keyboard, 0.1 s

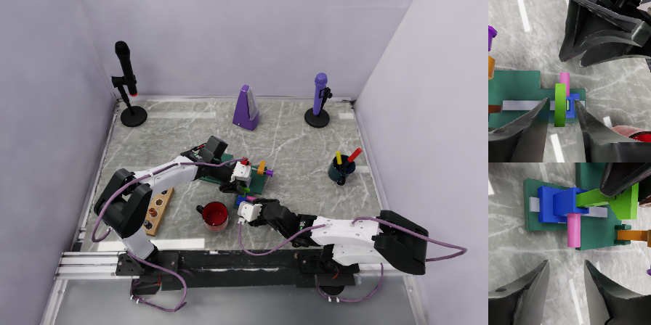R 87 907 356, -55 56 61, 20 -63 75, 40. L 26 856 398, 84 50 -21, -24 0 -97, 29. Camera 978, 3 86 51, 100 -3 0

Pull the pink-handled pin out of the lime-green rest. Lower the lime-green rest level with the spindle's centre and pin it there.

R> r1 x1
